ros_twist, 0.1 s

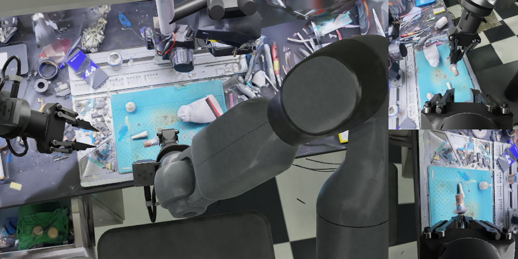R 390 5 73, 45 10 -89, 89 -2 45, 10. L 389 141 172, -7 -61 -79, -96 25 -10, 31. Camera 115 -22 1209, 25 -3 -97, -13 -99 0

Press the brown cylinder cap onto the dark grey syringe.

right_twist: {linear: {x: -0.017, y: 0.007, z: -0.032}, angular: {x: -0.10, y: -0.05, z: -0.03}}
right_gripper: {position: 0.000}
left_twist: {linear: {x: -0.007, y: -0.009, z: -0.001}, angular: {x: -0.02, y: 0.01, z: -0.01}}
left_gripper: {position: 0.032}
